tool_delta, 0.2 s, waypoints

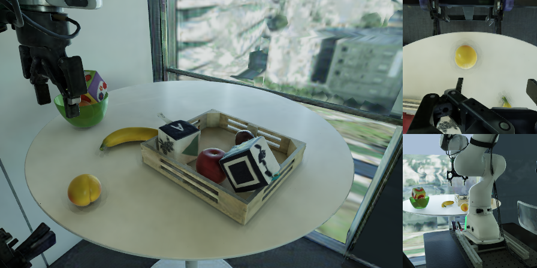R -253 199 419, -5 100 -7, -83 -1 56, 88. Camera 382, 1 50 87, 100 -3 0

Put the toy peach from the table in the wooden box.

R508474525500493502500
